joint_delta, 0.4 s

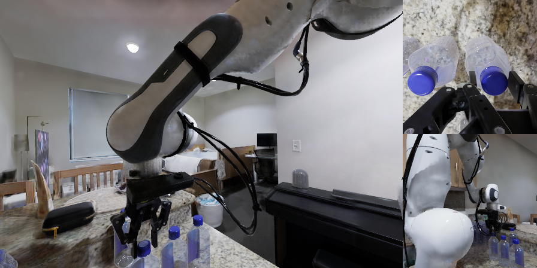R joints 7 -2 13 -135 1 133 23, 464 171 173, -1 1 -100, 5 100 1, 43. Camera 109 326 435, 71 -70 1, -70 -71 -2

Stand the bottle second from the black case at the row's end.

R500461500522505444498544
